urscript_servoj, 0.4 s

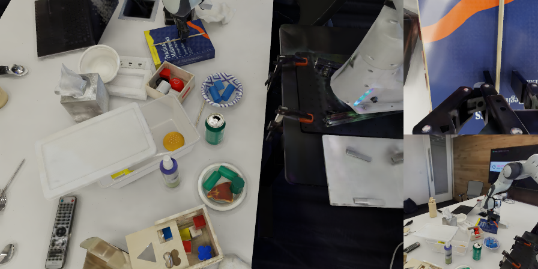R joints -21 56 -7 -100 13 155 -62, 554 -298 58, 0 0 -100, -40 91 0, 30. Camera 410 547 894, 3 -45 -89, -100 -8 0
servoj([-0.3671, 0.9780, -0.1207, -1.7367, 0.2316, 2.7004, -1.0747])
rq_move(169)

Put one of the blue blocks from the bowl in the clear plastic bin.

servoj([-0.3467, 0.8643, -0.1351, -1.8291, 0.2260, 2.6778, -1.0673])
